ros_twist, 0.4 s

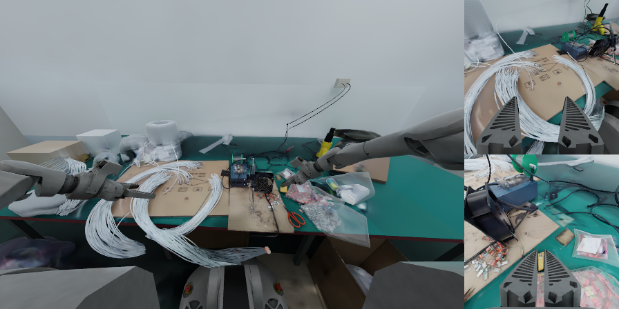R 507 -320 30, 39 42 -82, 73 -68 0, 14. L 333 419 144, 61 -36 -71, -50 -87 0, 119. Base. Camera -129 24 586, 88 -2 -47, -2 -100 1

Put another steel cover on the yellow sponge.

right_twist: {linear: {x: -0.019, y: 0.010, z: 0.055}, angular: {x: -0.05, y: 0.01, z: 0.10}}
right_gripper: {position: 0.016}
left_twist: {linear: {x: 0.000, y: 0.000, z: 0.000}, angular: {x: 0.00, y: 0.00, z: 0.00}}
left_gripper: {position: 0.119}
cmd_vel: {linear: {x: 0.000, y: 0.000}, angular: {z: 0.000}}
